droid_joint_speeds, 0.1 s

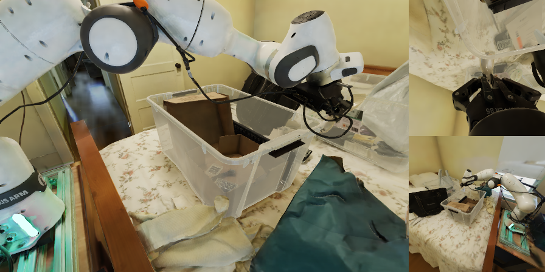R joints -14 63 -2 -53 5 147 -4, 891 -241 258, 54 -13 -83, 23 97 0, 13. Camera 225 -540 542, 43 75 -50, 86 -51 -3

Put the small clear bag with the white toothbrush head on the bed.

[0.00, 0.00, 0.00, 0.00, 0.00, 0.00, 0.00, 1.00]
